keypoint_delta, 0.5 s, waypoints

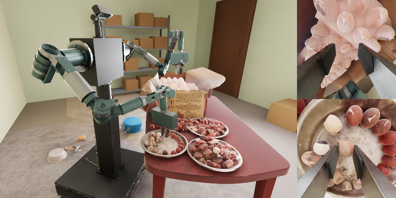R 98 530 845, 9 99 6, 73 -2 -69, 25. L 238 251 1296, 0 100 0, -82 0 -57, 40. Camera 578, 0 34 94, 100 0 0

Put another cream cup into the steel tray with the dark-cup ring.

R499512500505499498499500505 L500500500504500502496500498
